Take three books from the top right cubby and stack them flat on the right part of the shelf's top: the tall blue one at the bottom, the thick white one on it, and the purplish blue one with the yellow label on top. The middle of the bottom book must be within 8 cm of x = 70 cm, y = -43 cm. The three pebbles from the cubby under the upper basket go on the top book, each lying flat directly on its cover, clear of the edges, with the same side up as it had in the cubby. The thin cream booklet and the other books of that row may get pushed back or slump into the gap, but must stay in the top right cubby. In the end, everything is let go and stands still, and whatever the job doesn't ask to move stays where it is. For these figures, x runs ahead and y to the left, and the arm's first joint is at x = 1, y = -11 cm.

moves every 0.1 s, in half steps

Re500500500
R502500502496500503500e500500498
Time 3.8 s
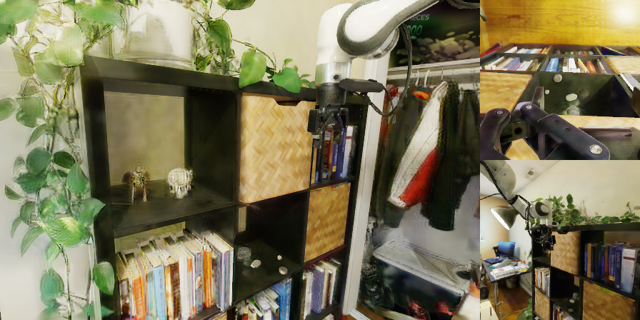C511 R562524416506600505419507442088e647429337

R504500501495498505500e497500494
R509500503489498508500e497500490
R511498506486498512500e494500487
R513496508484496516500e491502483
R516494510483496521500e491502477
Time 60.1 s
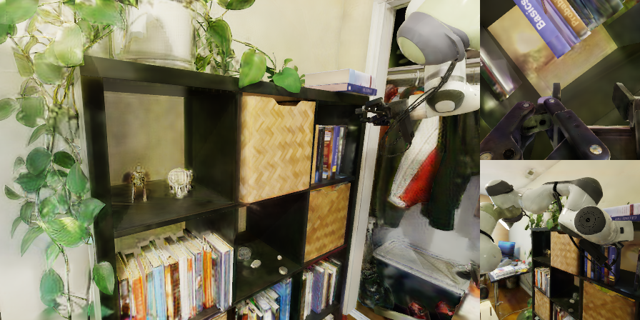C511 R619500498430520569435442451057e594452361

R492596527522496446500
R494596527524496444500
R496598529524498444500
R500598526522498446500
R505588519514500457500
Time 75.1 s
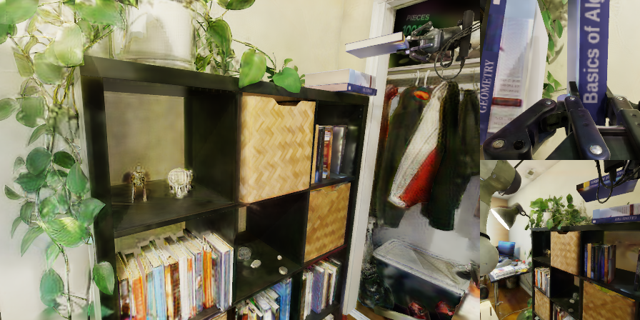C511 R644434488409508540491400498025e637433364

R483536573499538510490
R487530565499534508490
R485532565499532508490
R485532563499532508490
R493524548501524506490
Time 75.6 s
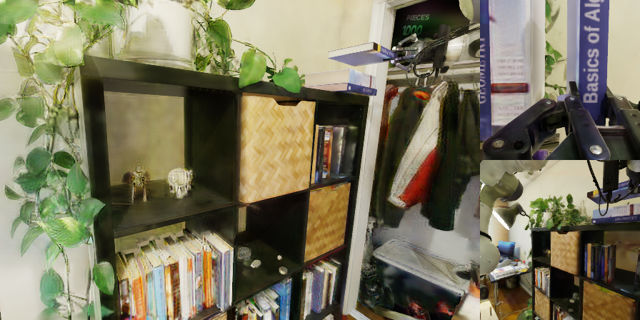C511 R640441503419500559500400501025e627435364

R495534533500518502490
R497538523502512500490
R504528514502510498490
R505528509504506497490
R505526505505504495490e498500500
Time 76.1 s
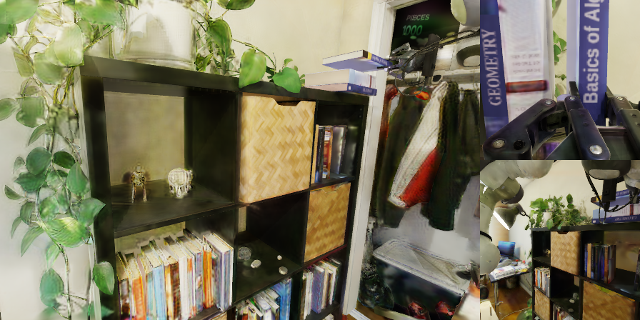C511 R639447506422500562503400504025e624436365

R505526503507502493490
R503522504509502493490
R504514501509500495490
R504512501509500495490
R506510501509500495490
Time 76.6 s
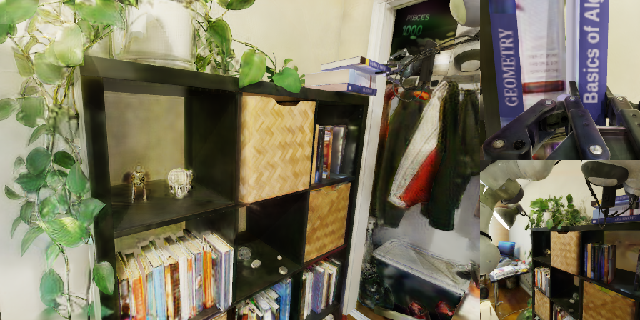C511 R638451506422501563502400504025e624436365

R508512501509500495490
R510512499509500495490
R510510499507500495490
R510508499507502495490
R510508499507502495490
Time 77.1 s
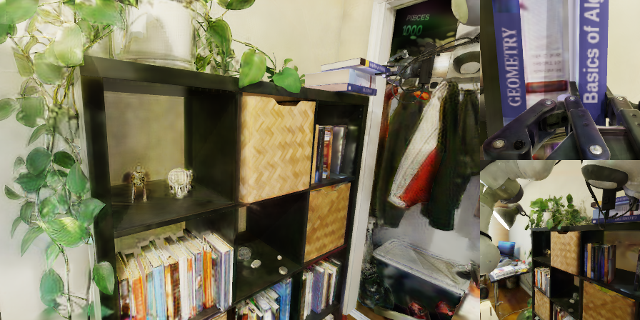C511 R638452506422499563503400503025e625436365

R508508499507502493490
R508506499507500493490
R508506499505500493490
R506506499505500493490
R506504499
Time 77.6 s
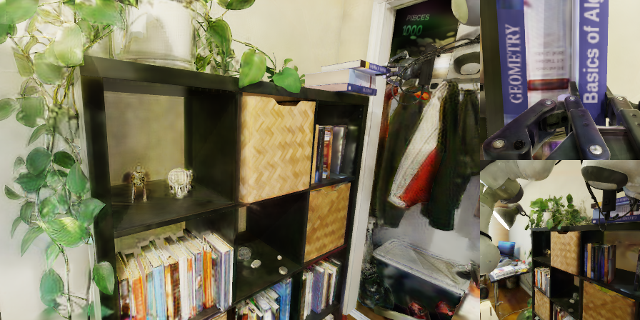C511 R638453506422499563502400500025e625436365

R506504499
R504502499
hold
hold
R498510498499500496522
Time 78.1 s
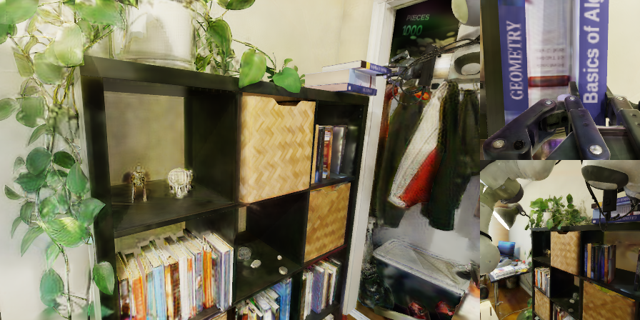C511 R639453506423499564501400500025e625436365

R498516498497500496522
R498516498497500496522
R498516498495500497513
R496516499
R494516499
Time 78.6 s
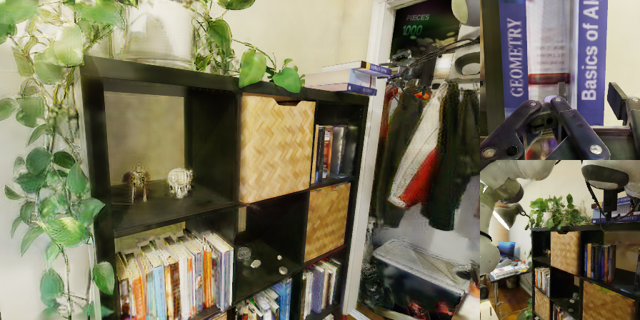C511 R640453506423499564501400499047e625436365

R509516476495498497493
R523516454495498497493
R530516431495502497495
R530516415496506499500
R494516418495516497482
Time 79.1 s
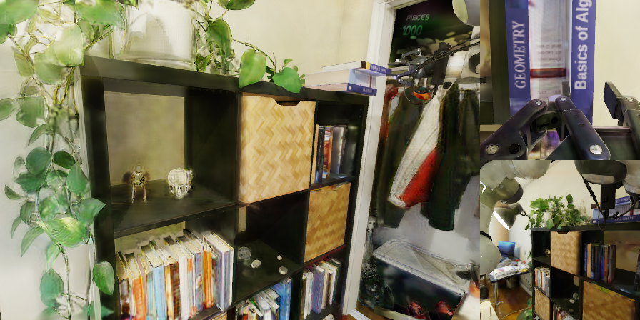C511 R646452499424498565501400499038e622436362

R459518427495524497483
R432514435495530497464
R424512440493534497475
R436510453493532495477
R450508463495528497486
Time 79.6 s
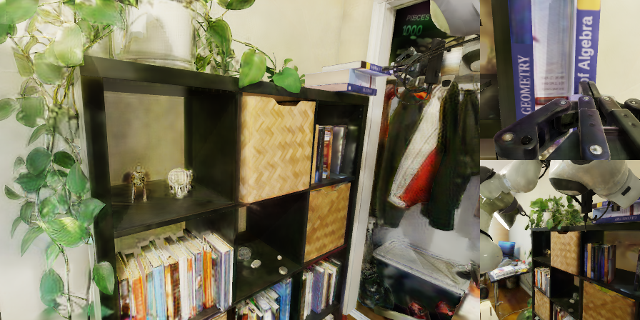C511 R635453492432500574500400499002e604443352

R462506488496522499500
R467506511496514501500
R468506529496510503500
R462506542497506505500
R457506553497504505500e503498508
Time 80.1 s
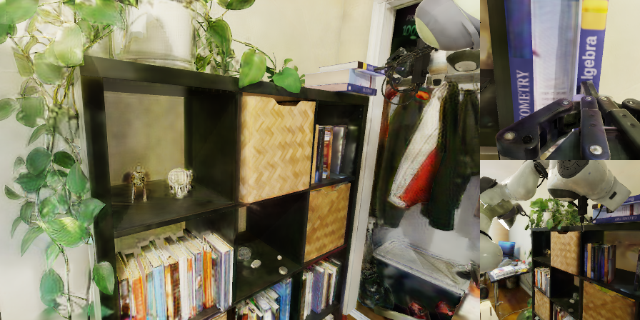C511 R628454495437501578498400500000e595449349

R454504557496502503500e508496511
R466500545
R482496531
R510494501497502507500
R531496479499504506500
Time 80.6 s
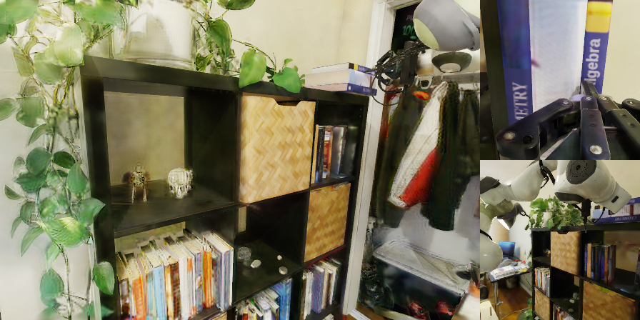C511 R624454499437502578497400500000e596448350

R533496475499504506500
R531496467497494505514
R525496462497484505512
R522494458496474503523
R525492462496470503514
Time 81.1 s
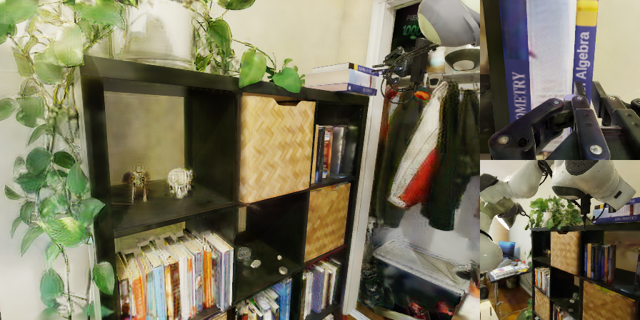C511 R629453495433501574498400501019e599446351

R522492470498474502513
R517490479498476502516
R511490482500478502513
R507490481500478502509
R506492483498480500500
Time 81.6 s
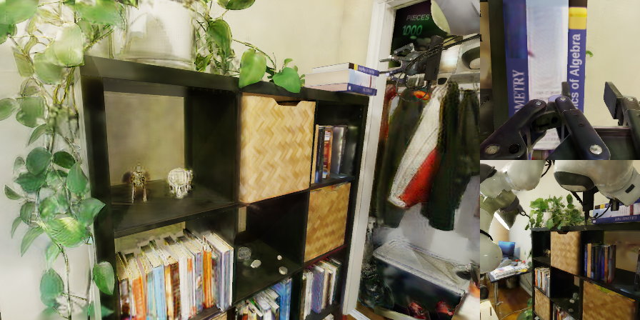C511 R633451492424501565500400500040e607441355

R506494483498480500508
R506494483498480500508
R504496485498484500508
R501498490498488500500
R497502494498492500500
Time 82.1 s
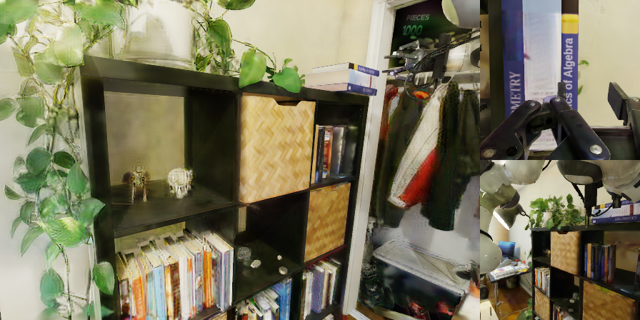C511 R635449490420500559500400500048e613438357

R493506495498494498500
R491508495
R493508495
R495506497
R497504496
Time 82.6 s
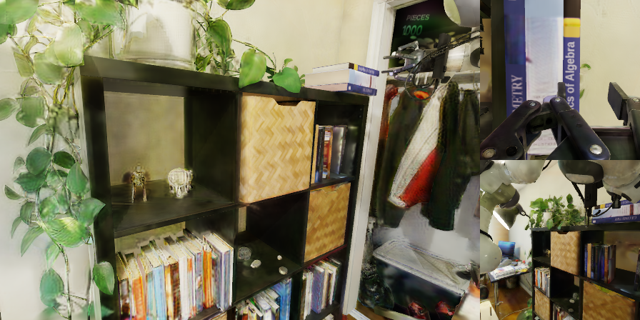C511 R634450489418501558499400501048e614438357

hold
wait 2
R500504500e500500498
R492514499496500499500e501498494
R481532495489498496500e502496486
R467554493481498495500e504494475
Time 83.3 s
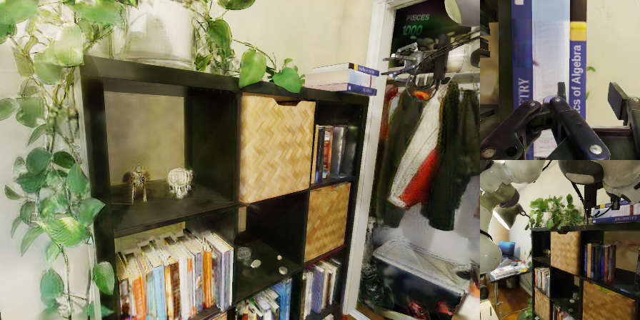C511 R632453488417504556497400504048e615437356

R454574489473496492500e507490465
R445596482466498489500e509488454
R439614473459498486500e512486446
R436630461457498480500e517484439
R434646451454498475500e523484436
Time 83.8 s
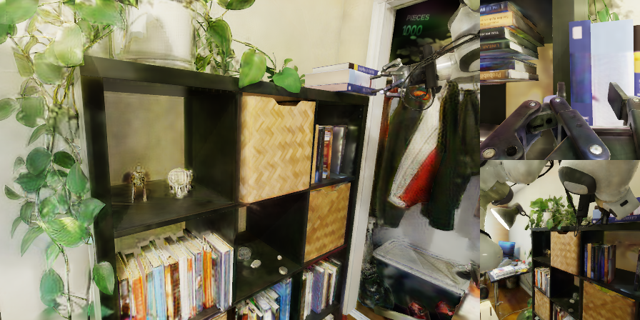C511 R621472484416526547485404524048e617435350

R434658439453496469500e529484437
R437666429452494463500e535484438
R442672420455490456500e542484443
R449674413460488449500e547484449
R456672409465484444500e552484456
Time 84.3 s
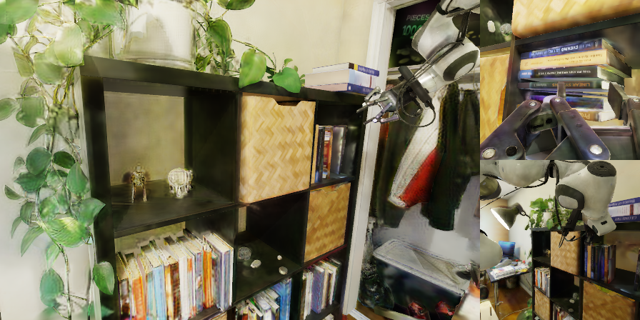C511 R609504469425560527455423546048e624432341

R462666411473482441500e555486463
R469658414483476438500e556486471
R472646419490472435500e556488480
R471634427500466435500e555490488
R464618437509462438500e550490495
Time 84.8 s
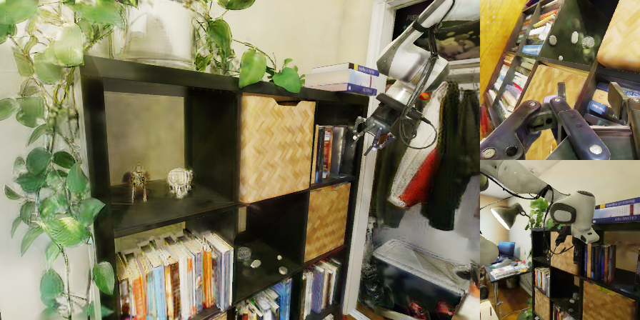C511 R603532454454588506419455538048e633430338

R456604446518458443500e547492501
R444592452525452448500e539494506
R433580455530448455500e534496511
R419568456533446463500e529496516
R406558453534444471500e523498517
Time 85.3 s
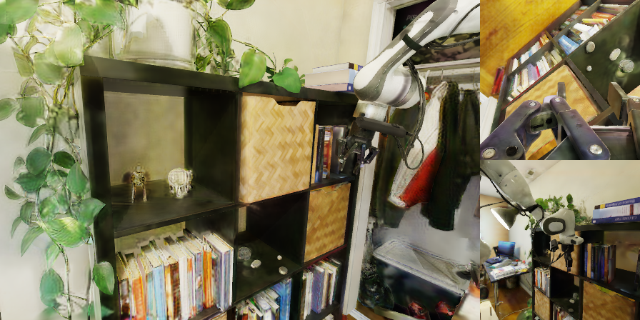C511 R591548445483598509402483500048e639429341

R397550447533442479500e517498518
R392544439532442485500e511500517
R391538433531444491500e506500515
R396534428528448496500e504500514
R404530425522452501500e502500512
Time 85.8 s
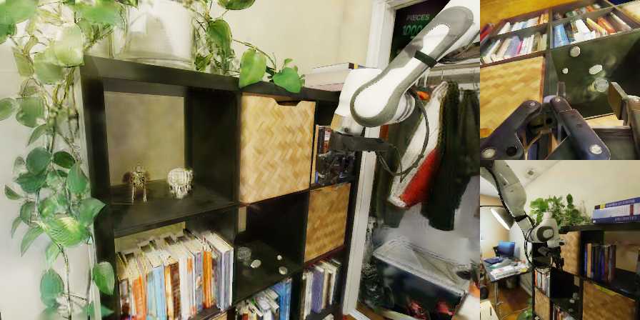C511 R571555434488597521409497460048e640429345

R416524426519458503500e501500510
R429518434515466506500e501500506
R447514443511476506500e503500504
R466508459507484507500e504500499
R482504474505492507500e506500497
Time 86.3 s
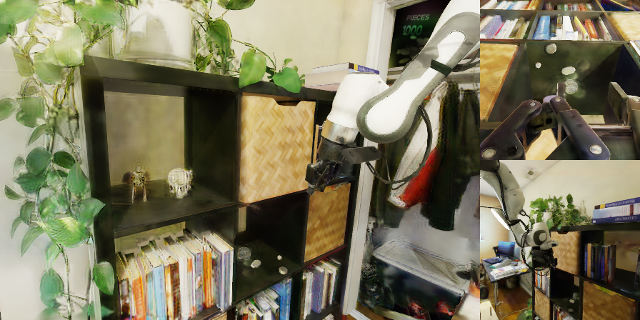C511 R559559424483595525419501441048e639429347

R492500485503498508500
R497498490503500506500
R499498490503502506500
R496498488503502506500
R496498488503502506500
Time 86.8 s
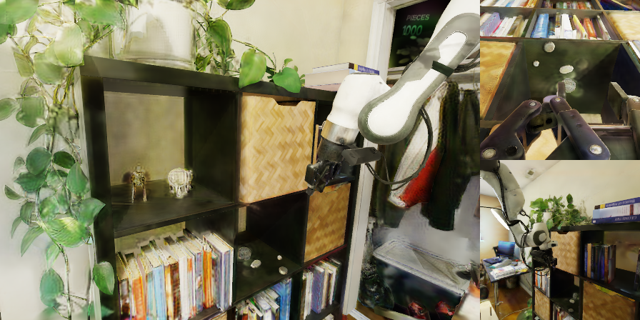C511 R558559424482595525420501440048e639429347

R498498488501502506500
R501498492
R501496496
R502496498
R502494498
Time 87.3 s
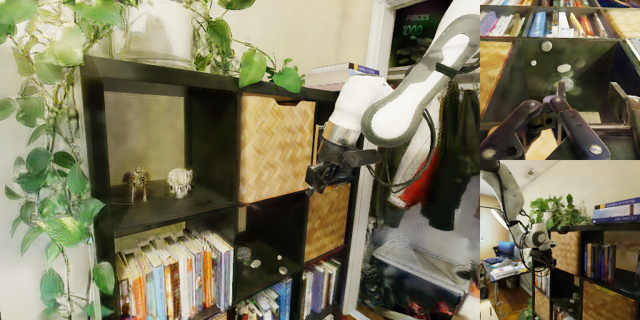C511 R558559423481595526419500441048e639429347

R502494498
R502496498
hold
hold
hold
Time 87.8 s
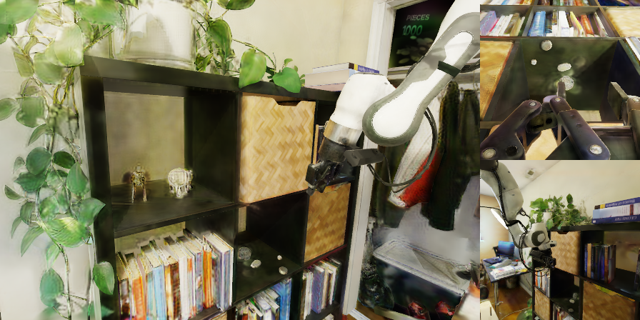C511 R558559423480594526419499442048e640429346

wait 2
R498504500e495500507
R490512501496504501500e489502518
R478528503492510503500e477506538
R465548507486520504500e459512563
R447570514481528507500e437522590
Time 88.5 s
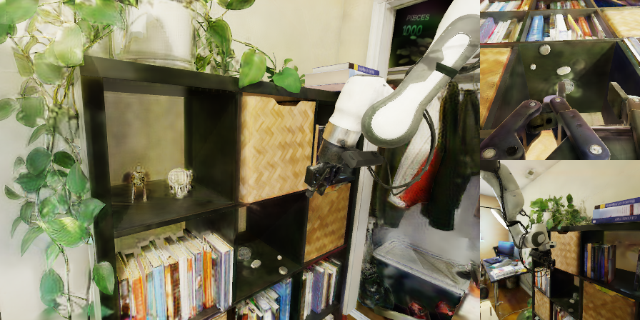C511 R557562421481595523415495448048e636430350

R435596522479536505500e412534612
R428622531476542504500e387550626
R431650537478548501500e366570629
R438676544481550497500e345592624
R449700550489554492500e329614612
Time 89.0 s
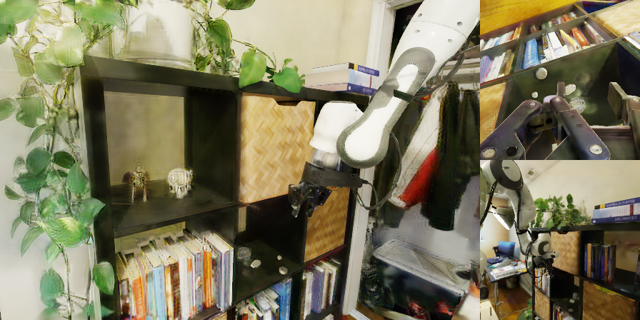C511 R549581423484598515404489473048e622437365

R462716556496554486500e318636592
R477726562503554481500e312656568
R490726570513550480500e314674542
R500720579521544479500e322686514
R507706586532538481500e335696490
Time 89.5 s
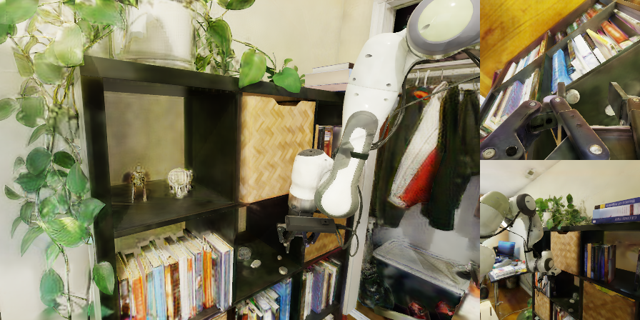C511 R550616431501598519400500506048e593460373

R508686592538530482500e354700467
R504664592542522486500e373700450
R495640592545514489500e396696439
R485618587545506493500e417686433
R478598580544500495500e437674432
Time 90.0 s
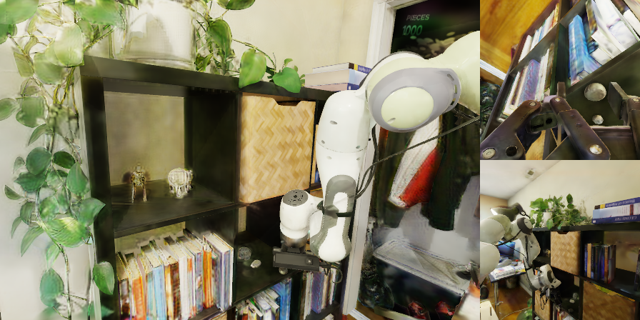C511 R551639444513590540403504522048e573489364

R472580569540494498500e456658438
R470566557535492501500e470636448
R474554544526490500500e482612460
R483544533518492499500e490586475
R491534524510494499500e496560488
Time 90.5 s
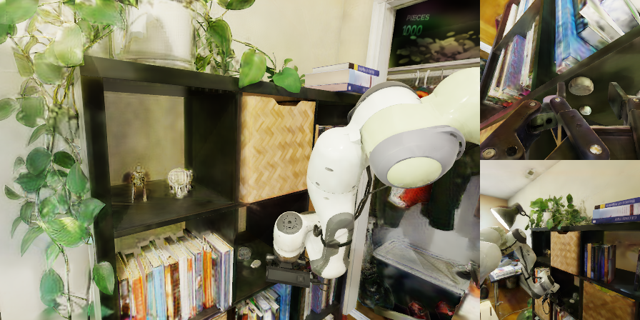C511 R547646452512582556402500521048e568506355

R498528516506496499500
R504524512
R505522507
R507522505
R507524503
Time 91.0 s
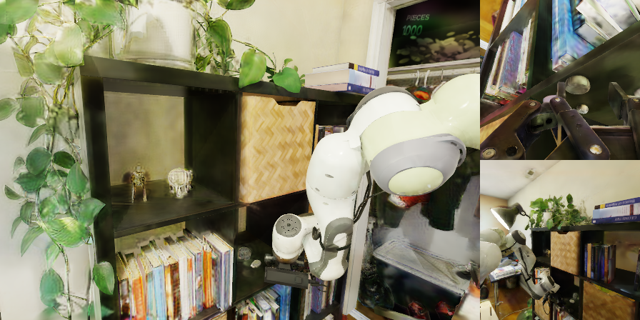C511 R546647453512581557402500520048e568509354

R507522503
R505516503
R503510504
hold
hold
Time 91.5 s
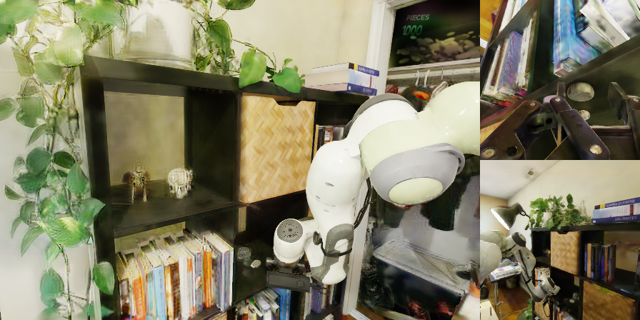C511 R547650454511581558402501518048e568512354

R498496500
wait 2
R502498498
R502498498
R502498498
R502498498
R501498496
R501498496
R501498496
R501498496
R501498496
R503500495
R503500495
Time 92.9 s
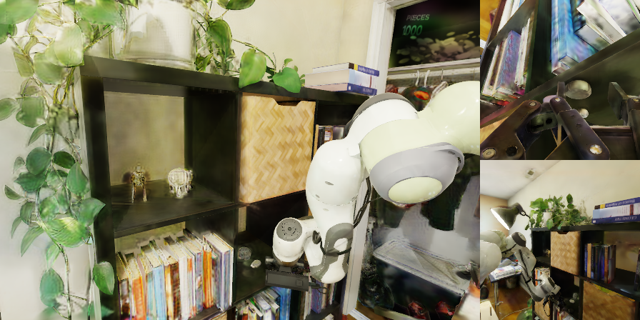C511 R546649454511581558402500519048e568512354

R505502495
R505500495
R504500497
R505506521
R508512539
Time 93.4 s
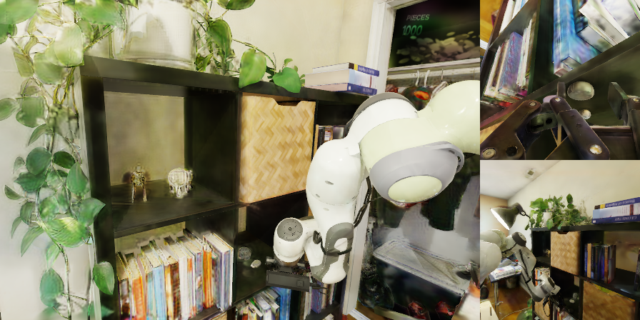C511 R548650455512581558402500520048e568512356

R507514545
R503520548
R497524547
R494526541500494500500
R491528536502492498500
